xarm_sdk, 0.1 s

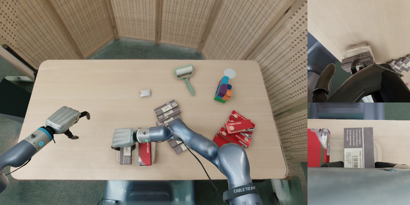R 297 107 91, -50 -2 -87, -3 100 0, 49, tips -19 92 121, -37 132 137, -41 83 88, -49 72 69, -62 80 53. L 370 277 211, -18 -44 -88, 92 -38 0, 76, tips 17 76 131, 31 139 140, 31 77 82, 45 70 68, 61 81 61. Camera 223 -27 897, 36 1 -93, 2 -100 0
right.set_servo_cartesian([297.4, 107.4, 91.0, 180.0, -29.9, -178.1])
right.set_gripper_position(400)
right.move_thumb(-19.2, 92.2, 120.7)
right.move_index(-36.6, 131.6, 137.4)
right.move_middle(-40.7, 83.1, 87.6)
right.move_ring(-49.1, 72.4, 68.5)
right.move_little(-62.2, 80.2, 52.9)
left.set_servo_cartesian([370.0, 276.8, 211.1, -180.0, 28.3, 67.4])
left.set_gripper_position(655)
left.move_thumb(17.3, 76.5, 131.2)
left.move_index(30.7, 139.4, 140.3)
left.move_middle(30.9, 77.0, 82.0)
left.move_ring(45.0, 69.5, 68.2)
left.move_little(61.0, 80.7, 60.5)

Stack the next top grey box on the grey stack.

right.set_servo_cartesian([296.2, 108.2, 91.0, 179.9, -30.0, -177.7])
right.set_gripper_position(508)
right.move_thumb(-19.6, 90.8, 122.0)
right.move_index(-36.7, 134.2, 137.6)
left.set_servo_cartesian([370.1, 276.7, 211.1, -180.0, 28.3, 67.4])
left.set_gripper_position(706)
left.move_thumb(17.3, 76.6, 131.1)
left.move_index(30.7, 139.2, 140.3)
